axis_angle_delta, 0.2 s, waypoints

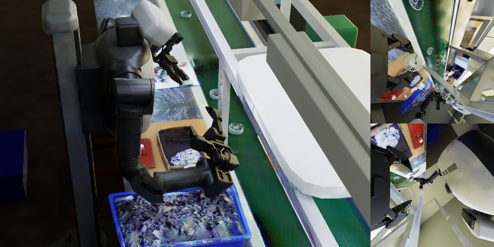R 260 -65 291, -20 97 16, 59 -1 81, 92. L 299 403 153, 43 -81 -41, -63 -59 50, 63. Camera -136 -1942 1543, 15 82 -56, 98 -18 0

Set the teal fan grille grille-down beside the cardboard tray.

right position: 0.0 1.0 0.2; rotation: 0.23 -0.62 0.75 2.0
left position: -0.7 -5.6 1.6; rotation: -0.92 -0.07 -0.39 8.0; gripper: 5.2
